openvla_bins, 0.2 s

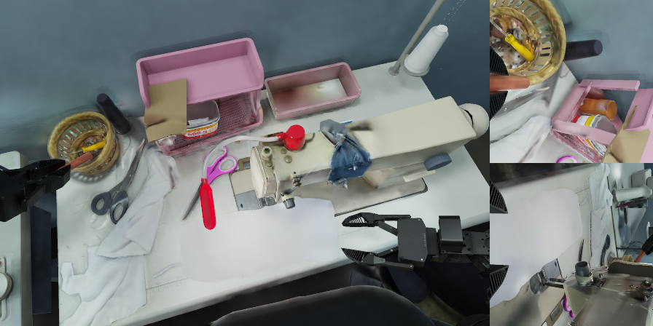R 211 155 625, -90 3 43, 16 -90 40, 49. L -381 14 627, 43 -35 83, 84 49 -22, 15. Camera 726, 0 -40 -91

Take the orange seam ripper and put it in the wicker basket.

128 128 128 128 128 128 136 113 99 143 121 120 120 0
